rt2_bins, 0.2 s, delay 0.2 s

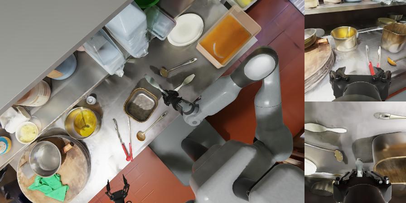R 475 -77 170, 62 -1 -79, -6 100 -6, 15. L 291 454 170, 75 -31 -58, -38 -93 0, 89. Camera 410 66 1319, 5 -5 -100, -67 -74 0

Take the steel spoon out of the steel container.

0 131 126 115 129 124 127 255 128 128 128 128 128 128 0
